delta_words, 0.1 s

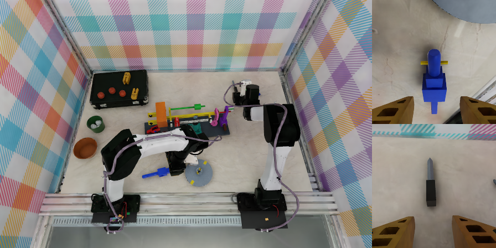R 275 912 709, -7 52 85, 100 -1 9, 34. L -73 898 304, -32 94 -9, 25 -1 -97, 41. Camera 960, -1 87 50, 100 1 0

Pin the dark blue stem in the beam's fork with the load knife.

R left 2 down 8 away 4 tipaway 1 ccw 2 open 1 L left 1 down 1 away 1 tipaway 1 open 1
